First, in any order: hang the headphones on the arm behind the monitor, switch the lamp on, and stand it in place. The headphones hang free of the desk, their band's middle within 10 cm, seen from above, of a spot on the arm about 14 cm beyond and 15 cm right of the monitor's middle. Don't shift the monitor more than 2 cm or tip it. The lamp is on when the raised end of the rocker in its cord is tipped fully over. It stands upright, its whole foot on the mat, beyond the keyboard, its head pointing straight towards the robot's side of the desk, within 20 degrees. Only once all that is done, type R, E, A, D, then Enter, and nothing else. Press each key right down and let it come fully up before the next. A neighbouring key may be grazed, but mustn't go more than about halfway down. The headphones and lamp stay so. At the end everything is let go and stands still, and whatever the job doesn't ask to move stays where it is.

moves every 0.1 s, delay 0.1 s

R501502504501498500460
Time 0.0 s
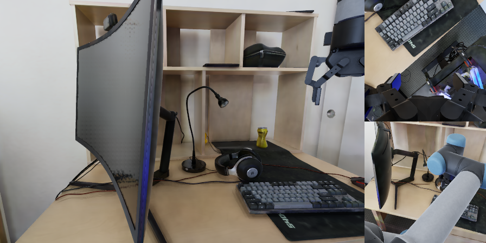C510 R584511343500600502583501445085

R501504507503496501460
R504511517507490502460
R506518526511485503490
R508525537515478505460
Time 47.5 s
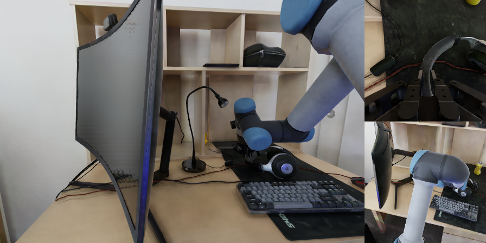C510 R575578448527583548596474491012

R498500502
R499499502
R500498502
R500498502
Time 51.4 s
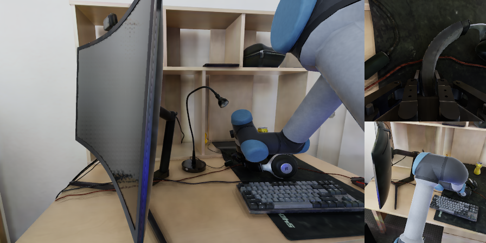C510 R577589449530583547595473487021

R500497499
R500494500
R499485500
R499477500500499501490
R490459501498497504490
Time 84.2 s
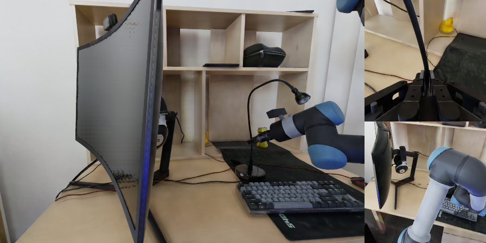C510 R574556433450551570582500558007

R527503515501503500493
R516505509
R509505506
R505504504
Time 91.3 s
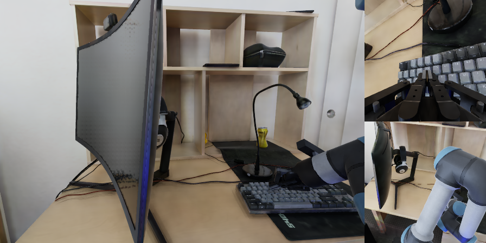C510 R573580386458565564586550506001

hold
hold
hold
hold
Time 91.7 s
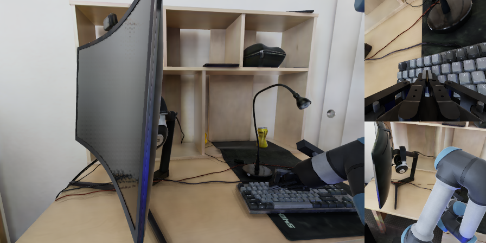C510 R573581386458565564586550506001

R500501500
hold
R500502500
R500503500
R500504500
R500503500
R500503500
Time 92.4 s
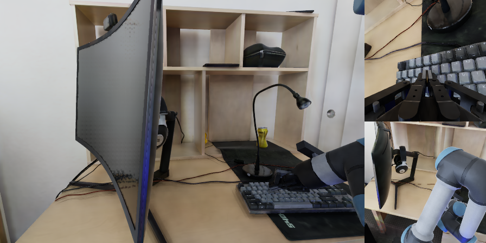C510 R573582386458565564586550506001

R500503500
R500502500
R500503500
R500503500
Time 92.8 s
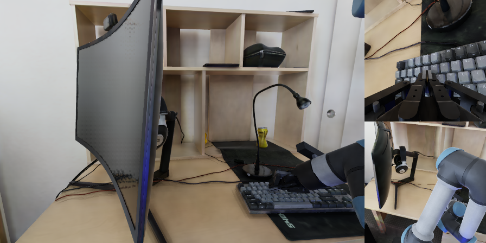C510 R573582386458565564586550506001

R500503500
R500503500
R500503500
R500503500
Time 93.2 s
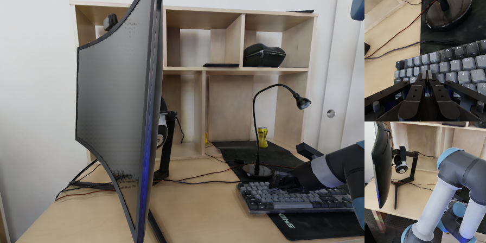C510 R573583386458565564586550506001

R500503500
R500503500
R500500500
hold
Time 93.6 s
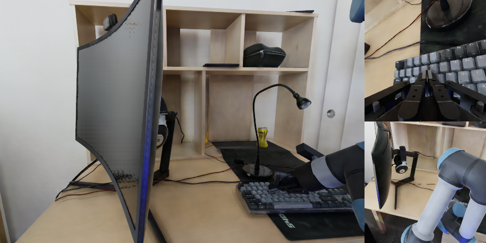C510 R573583387458564564586550507001

R500499499
R500498499
R500497499
R501498499
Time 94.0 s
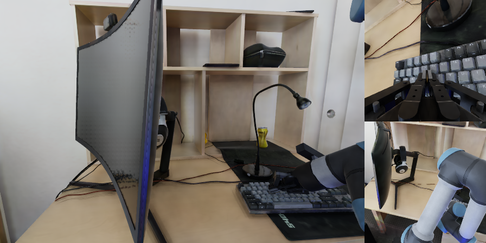C510 R573583387458564564586550506001

R501498499
hold
hold
hold
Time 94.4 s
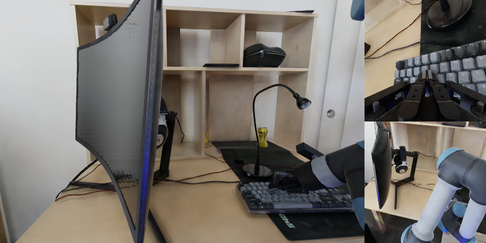C510 R573583387458564564586550507001

R500491500
R500483500
R495484500
R491488499
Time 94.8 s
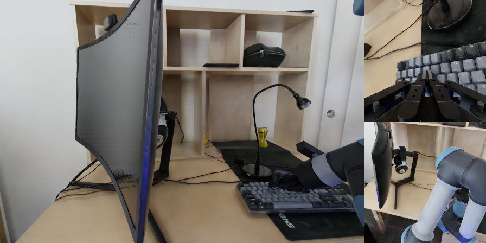C510 R573580386458565564586550506001

R486495499
R483501499
R486507499
R490511500
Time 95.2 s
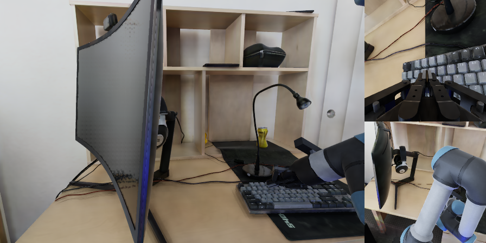C510 R571579386458565564586550506001

R494511500
R496511501
R498509501
R498508501
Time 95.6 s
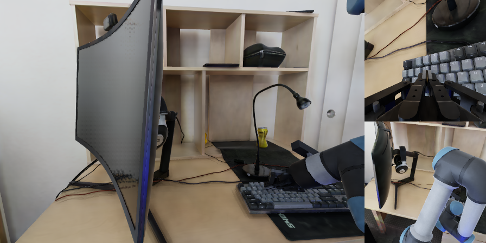C510 R569581386458565564586550506001

R499507501
R499506501
R499505501
R499503501
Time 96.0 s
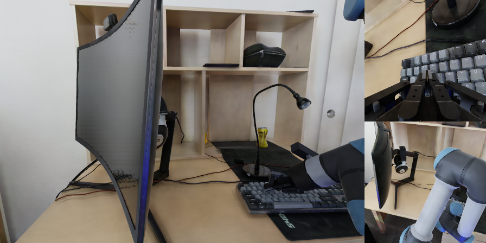C510 R569582386458565564586550506001

R499502501
R499502501
R499502501
R499502501
hold
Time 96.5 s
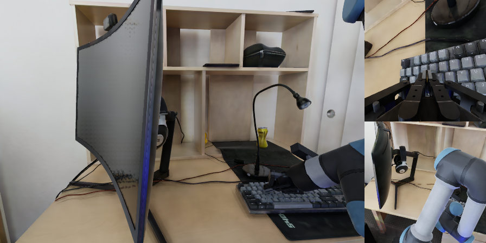C510 R569583386458565564586550506001

hold
hold
hold
R500501500
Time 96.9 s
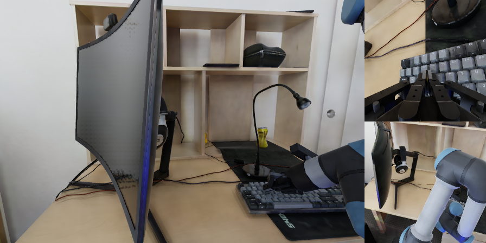C510 R569583386458564564586550507001

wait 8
R501493499
R501485499
R492485494
R484487489
R476494485
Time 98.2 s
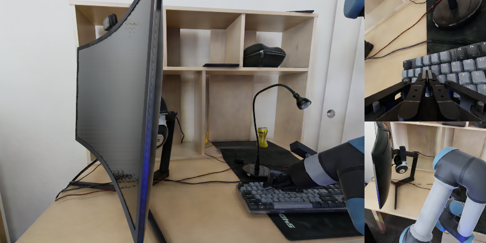C510 R568581386458564564586550506001

R471499482
R477504485
R483509489
R490510493
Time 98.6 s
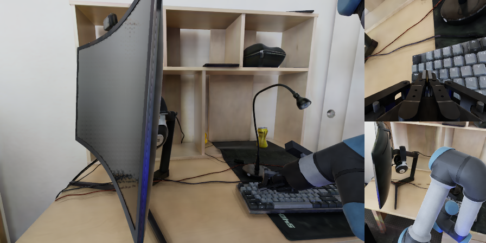C510 R562581383458564564586550507001

R495509496
R498508497
R499506498
R500505498
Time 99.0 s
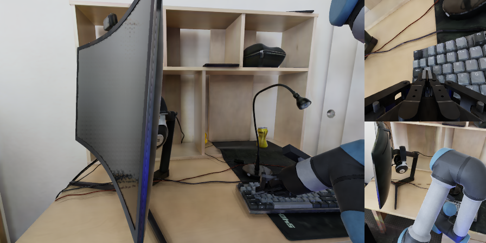C510 R561583382458564564586550506001

R500504499
R500503499
hold
hold
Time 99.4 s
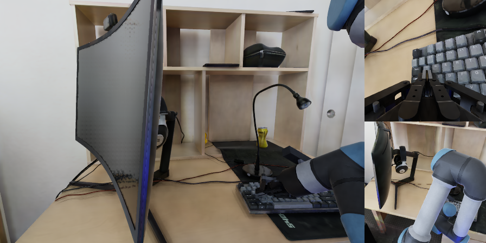C510 R561584382458564564586550507001

hold
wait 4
R500493499
R500485499
R510485499
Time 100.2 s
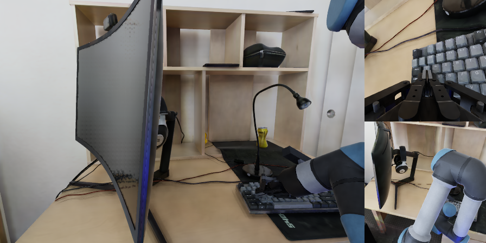C510 R561583382458564564586550507001

R519486499
R528492499
R534496499
R528502499
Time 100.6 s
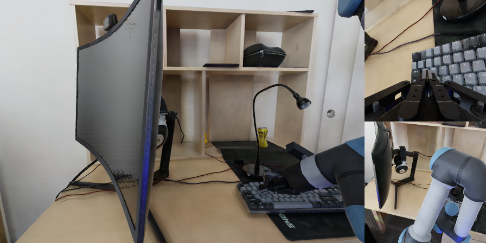C510 R566581382458565564586550506001

R520506499
R512507499
R506508499
R503507499
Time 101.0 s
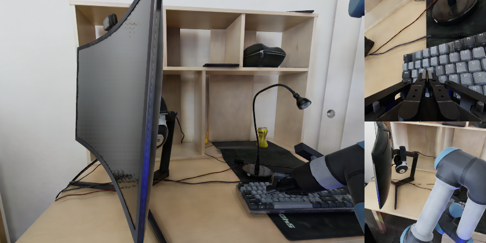C510 R570582382458565564586550507001

R502506499
R501504499
R501504499
R501502500
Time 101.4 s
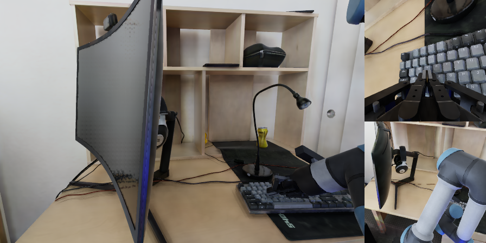C510 R570584382458565564586550506001

hold
hold
hold
hold
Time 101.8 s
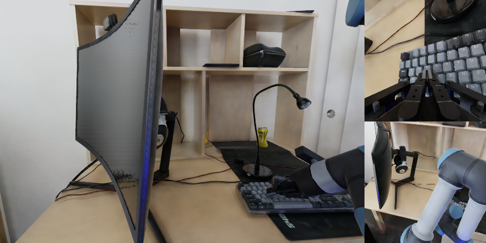C510 R570583382458564564586550507001

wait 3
R502493499
R502485499
R510485500
R519486500
R540490500
R560493500
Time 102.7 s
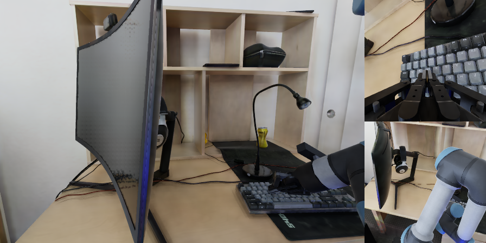C510 R573581382458565564586550506001

R581495500
R596496500
R600497500
R601498500
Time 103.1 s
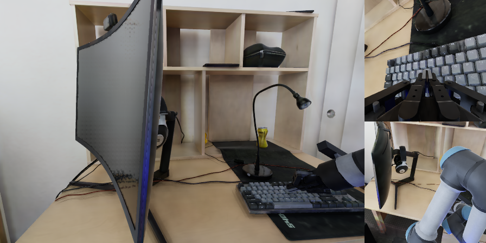C510 R595580382458565563586550506001

R585498500
R569498500
R546501500
R528505500
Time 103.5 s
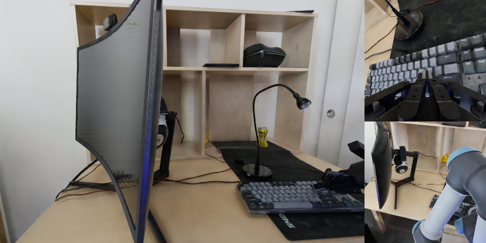C510 R611581382458565563586550506001

R516506500
R508507500
R504506500
R503505500
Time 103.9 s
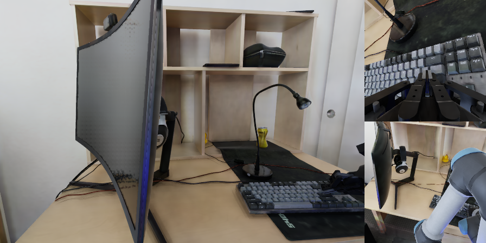C510 R615583382458565563586550506001

R502504499
R502503499
R502502499
hold
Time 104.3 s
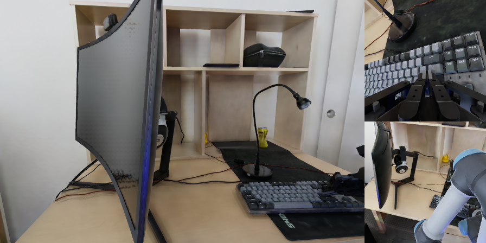C510 R615583382458565564586550507001

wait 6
R501495499
R501489499
R501475497
R502462496
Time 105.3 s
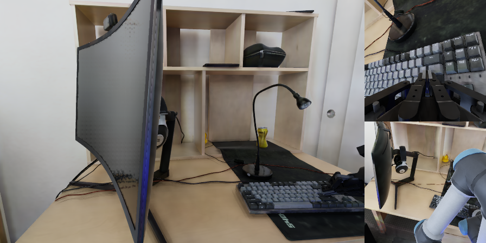C510 R615582382458564564586550507001

R503447491
R503435488
R503434486
R503437486
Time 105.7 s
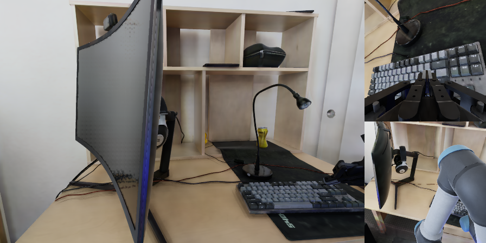C510 R616568380458565563586550506001

R502449488
R502461490
R501474493
R501484496
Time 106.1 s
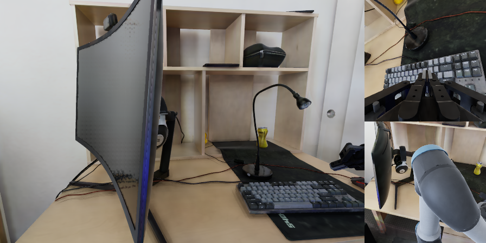C510 R616558378458565563586550506001

R501490498
R501494499
R501496499
R502497499
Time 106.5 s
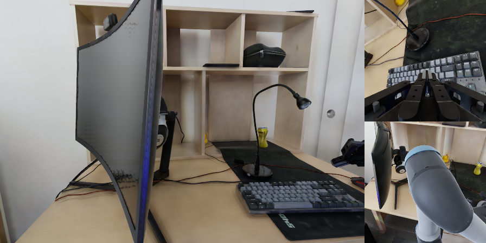C510 R616557377458565563586550506001

R501498499
hold
hold
hold
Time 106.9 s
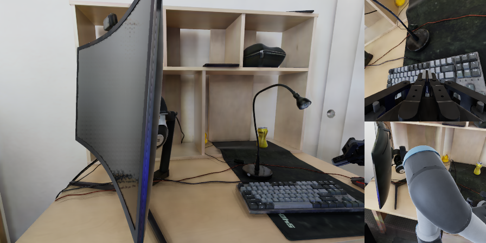C510 R616556377458564564586550506001

hold
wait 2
R499501500500500500540
R500501500500500500540
R500501500500500500540
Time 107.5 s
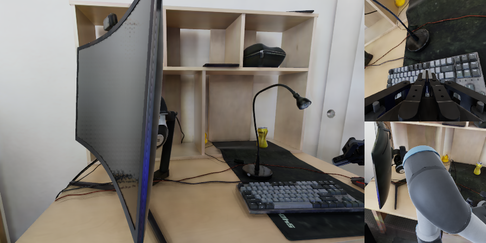C510 R616556377458564564586550506001

R500501500500500500540
R500501500500500500540
R500500500500500500540
R500500500500500500540
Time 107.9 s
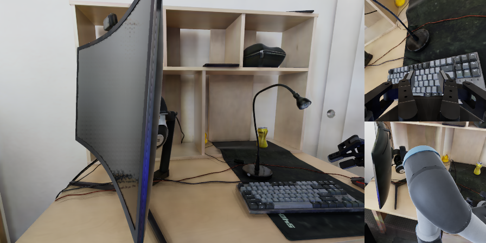C510 R616556377458564564586550506041

R500500500500500500540
R500500500500500500538
R500500500500500500526
R500500500500500500511
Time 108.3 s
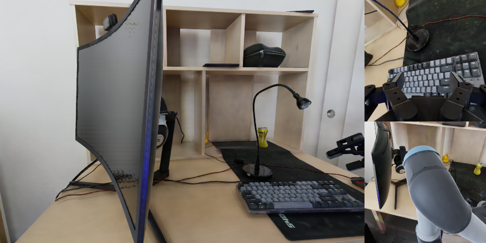C510 R616556377458564564586550506081

hold
hold
hold
hold
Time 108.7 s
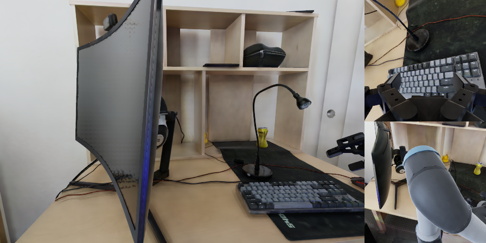C510 R616556377458564564586550506085

hold
hold
hold
hold
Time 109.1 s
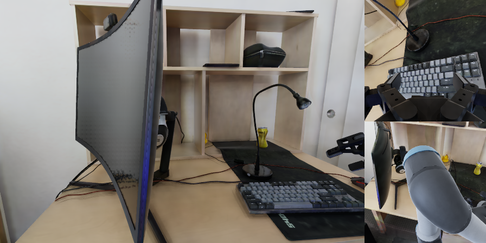C510 R616556377458564564586550506085

hold
hold
hold
hold
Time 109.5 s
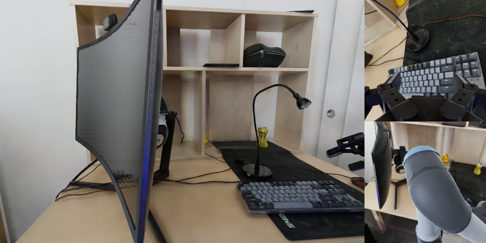C510 R616556377458564564586550506085

hold
hold
hold
hold
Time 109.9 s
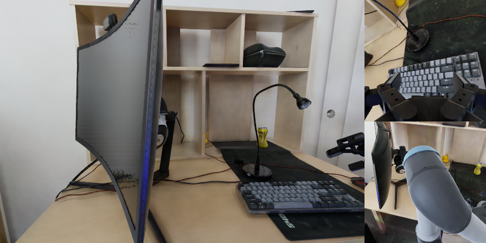C510 R616556377458564564586550506085

done
